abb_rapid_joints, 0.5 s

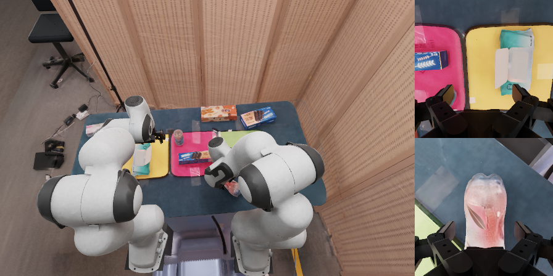R joints -6 2 30 -161 -16 144 127, 271 -144 48, -21 -26 -94, -73 68 -2, 85. L joints 14 -14 -14 -150 -5 136 134, 420 258 195, 0 0 -100, -9 100 0, 85. Camera -122 -37 1183, 50 1 -86, 3 -100 0
T_ROB_R: MoveAbsJ [-6.3,2.0,30.5,-160.9,-15.5,143.7,126.8], vmax, fine, tool0;
T_ROB_R: g_MoveTo 85.0;
T_ROB_L: MoveAbsJ [14.4,-13.9,-14.0,-149.8,-4.8,136.3,134.4], vmax, fine, tool0;
T_ROB_L: g_MoveTo 84.7;

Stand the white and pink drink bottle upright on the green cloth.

T_ROB_R: MoveAbsJ [-6.9,5.1,29.3,-160.8,-17.7,147.1,128.0], vmax, fine, tool0;
T_ROB_R: g_MoveTo 81.0;
T_ROB_L: MoveAbsJ [14.4,-13.9,-13.9,-149.8,-4.8,136.3,134.4], vmax, fine, tool0;
